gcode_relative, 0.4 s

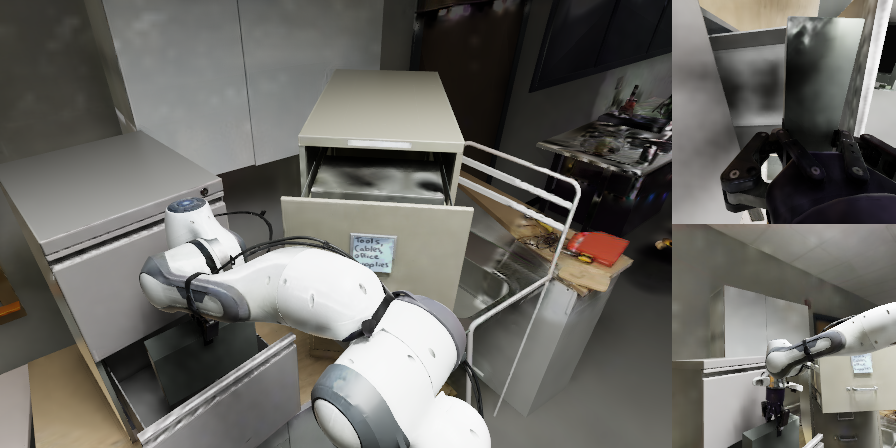R 572 129 399, 7 6 -100, -100 -5 -8, 55. Camera -144 264 1116, 69 -49 -54, -58 -82 0

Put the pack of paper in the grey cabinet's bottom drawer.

G91 G1 X2.8 Y1.0 Z-33.8 A0.0 B0.0 C-0.2 S17.8
